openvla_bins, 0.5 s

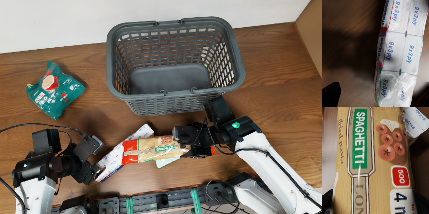R 74 129 698, -64 34 69, -6 -92 39, 72. L -229 184 699, 31 13 94, 77 55 -32, 89. Camera 830, 0 -40 -92

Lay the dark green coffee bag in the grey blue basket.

104 129 127 127 123 120 75 82 103 142 121 145 60 223
